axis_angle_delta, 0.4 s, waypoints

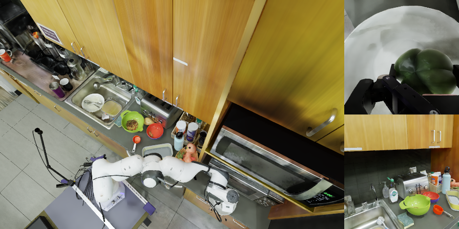R 448 -639 58, 15 2 -99, 95 -27 14, 77. Camera 65 -488 1566, 38 32 -87, 63 -77 0

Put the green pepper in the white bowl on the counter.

position: -0.5 -0.2 0.2; rotation: 0.39 0.14 -0.91 1.7; gripper: 3.7
